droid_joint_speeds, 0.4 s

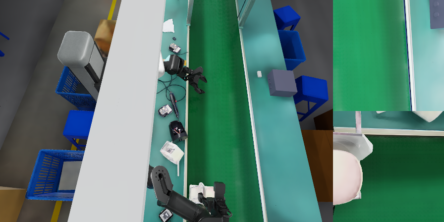R joints 91 -116 -73 -42 -30 -27 82, 456 -531 250, 0 34 -94, 100 -1 0, 81. L joints 11 12 1 -126 12 55 -2, 481 223 138, 80 -14 -58, -17 -99 1, 92. Camera 214 -514 1368, -3 39 -92, 100 7 0

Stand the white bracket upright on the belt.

[0.03, -0.07, 0.16, 0.12, -0.11, -0.10, -0.07, 0.57, 0.00, 0.00, 0.00, 0.00, 0.00, 0.00, 0.00, 0.00]
